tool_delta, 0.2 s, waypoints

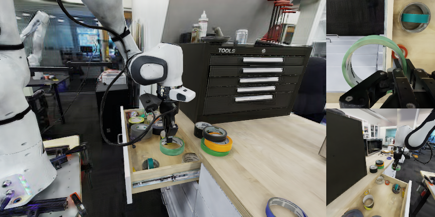R 30 332 538, 2 100 -1, -26 1 97, 9. Camera 388, 1 36 93, 100 -2 0

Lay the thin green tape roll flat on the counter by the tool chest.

R482468491498503499491
